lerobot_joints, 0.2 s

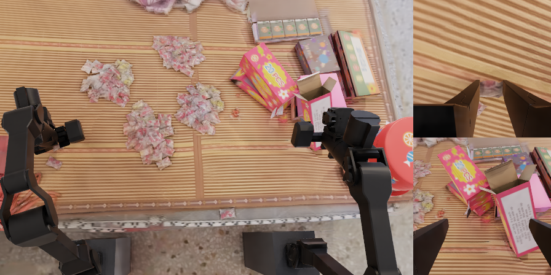R joints 0 71 73 -45 -1 0, 350 -307 254, 73 1 -69, 1 -100 -1, 86. L joints 17 110 80 -58 -1 -1, 344 419 42, 3 2 -100, 32 -95 -1, 22. Camera 83 90 1012, 28 -12 -95, -3 -99 12
{"right_j1.pos": -0.4, "right_j2.pos": 70.6, "right_j3.pos": 72.6, "right_j4.pos": -45.3, "right_j5.pos": -0.8, "right_j6.pos": 0.0, "right_grip.pos": 100, "left_j1.pos": 17.1, "left_j2.pos": 109.8, "left_j3.pos": 80.3, "left_j4.pos": -58.1, "left_j5.pos": -0.8, "left_j6.pos": -1.3, "left_grip.pos": 25}

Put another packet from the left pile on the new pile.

{"right_j1.pos": -0.4, "right_j2.pos": 70.6, "right_j3.pos": 72.6, "right_j4.pos": -45.3, "right_j5.pos": -0.8, "right_j6.pos": 0.0, "right_grip.pos": 100, "left_j1.pos": 18.5, "left_j2.pos": 109.4, "left_j3.pos": 76.2, "left_j4.pos": -54.5, "left_j5.pos": -1.0, "left_j6.pos": -6.2, "left_grip.pos": 22}
